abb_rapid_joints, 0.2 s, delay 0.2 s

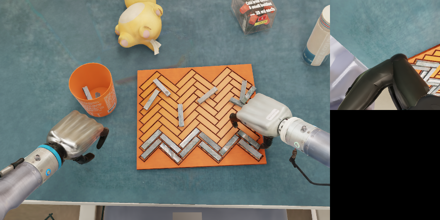R joints 42 -83 3 -93 -71 41 -35, 335 -137 34, -32 26 -91, 64 77 -1, 70, tips -38 86 122, -51 143 130, -52 80 88, -62 79 67, -76 79 55. L joints -18 -69 -9 -122 61 50 58, 265 219 87, -18 -29 -94, 86 -51 0, 16, tips 16 97 108, 39 118 131, 41 76 89, 54 80 72, 68 78 57. Camera -3 -3 862, 44 8 -90, 5 -100 -6
T_ROB_R: MoveAbsJ [41.5,-83.0,3.3,-92.8,-71.0,41.0,-35.5], vmax, fine, tool0;
T_ROB_R: g_MoveTo 70.3;
T_ROB_R: Set_thumb [-38.0,85.8,121.6];
T_ROB_R: Set_index [-51.0,142.7,130.5];
T_ROB_R: Set_middle [-51.9,79.7,88.1];
T_ROB_R: Set_ring [-62.2,79.0,67.5];
T_ROB_R: Set_little [-76.4,79.4,55.1];
T_ROB_L: MoveAbsJ [-17.5,-69.0,-9.3,-122.2,60.5,50.3,58.5], vmax, fine, tool0;
T_ROB_L: g_MoveTo 16.4;
T_ROB_L: Set_thumb [15.9,97.1,107.6];
T_ROB_L: Set_index [38.7,118.1,131.5];
T_ROB_L: Set_middle [41.4,76.3,89.0];
T_ROB_L: Set_ring [54.4,79.9,72.3];
T_ROB_L: Set_little [68.3,78.0,56.8];

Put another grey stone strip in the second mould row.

T_ROB_R: MoveAbsJ [56.0,-86.1,8.3,-86.8,-50.2,37.2,-46.2], vmax, fine, tool0;
T_ROB_R: g_MoveTo 18.3;
T_ROB_R: Set_thumb [-29.9,98.1,104.9];
T_ROB_R: Set_index [-50.5,119.9,128.6];
T_ROB_L: g_MoveTo 21.8;
T_ROB_L: Set_thumb [15.7,97.2,107.1];
T_ROB_L: Set_index [38.7,117.7,131.3];
